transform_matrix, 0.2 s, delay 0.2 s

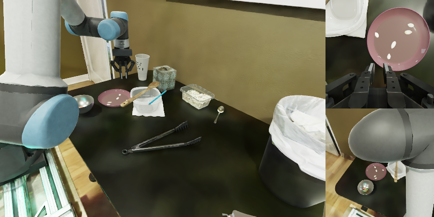R 511 290 136, 1 1 -100, -90 44 0, 17. Camera 117 -469 501, 56 60 -57, 76 -65 7
matrix: -0.444 -0.896 0.007 0.511 -0.896 0.444 0.006 0.290 -0.008 -0.004 -1.000 0.136; gripper: 0.017

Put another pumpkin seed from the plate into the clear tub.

matrix: -0.474 -0.880 0.003 0.485 -0.880 0.474 -0.007 0.309 0.005 -0.006 -1.000 0.077
